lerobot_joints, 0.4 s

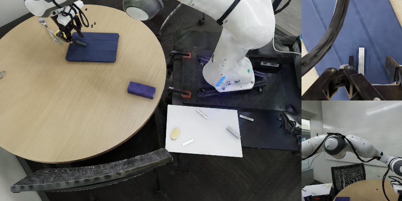R joints -3 69 -22 -52 21 100 1, 677 -173 63, -30 8 -95, 40 91 -5, 54. Camera 268 542 848, 3 -45 -89, -100 -7 0
{"j1.pos": -3.3, "j2.pos": 69.2, "j3.pos": -21.8, "j4.pos": -52.2, "j5.pos": 20.9, "j6.pos": 100.2, "j7.pos": 1.1, "grip.pos": 62}

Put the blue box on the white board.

{"j1.pos": 6.9, "j2.pos": 48.9, "j3.pos": -23.5, "j4.pos": -88.4, "j5.pos": 19.9, "j6.pos": 114.0, "j7.pos": -3.4, "grip.pos": 79}
